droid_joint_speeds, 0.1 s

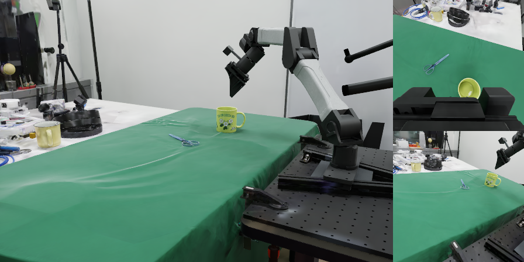R joints -40 141 142 -66 -35 -52, 461 -297 165, 64 20 -74, 34 -94 3, 38. Camera -94 948 383, 49 -83 -26, -86 -50 0

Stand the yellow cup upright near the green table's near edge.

[0.00, 0.00, -0.04, 0.01, 0.00, -0.02, 0.46]
